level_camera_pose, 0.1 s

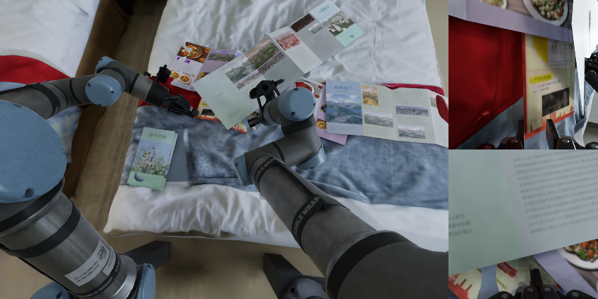R 107 708 325, -14 94 31, 91 0 42, 0. L -137 689 343, 82 52 -25, 50 -85 -16, 26. Camera 717, -3 96 28, 100 3 0
R527677331486594531591500542000 L466672336582552475550415484026

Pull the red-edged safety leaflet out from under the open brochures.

R528675332486594531591500542000 L466673336581553475550415484006
